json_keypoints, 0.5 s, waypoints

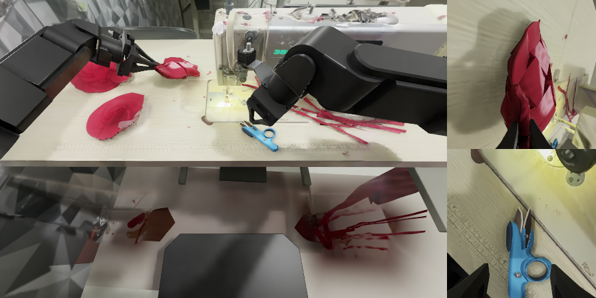R 496 -54 85, 24 24 -94, 74 -68 1, 49. L 710 240 59, 26 -76 -59, 18 -56 81, 8. Base. Camera 219 27 399, 50 1 -86, 0 -100 -1
{"right": {"points": [467.2, -83.4, 197.7, 470.0, -30.7, 84.5, 521.2, -77.5, 85.2]}, "left": {"points": [679.0, 331.7, 130.0, 712.6, 232.1, 70.5, 707.6, 248.1, 47.6]}, "base": [0.0, 0.0, 0.000]}

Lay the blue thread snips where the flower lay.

{"right": {"points": [467.4, -84.2, 196.7, 469.5, -29.7, 84.3, 521.2, -76.6, 84.1]}, "left": {"points": [671.7, 358.2, 109.1, 707.9, 258.8, 51.6, 704.3, 269.4, 34.6]}}
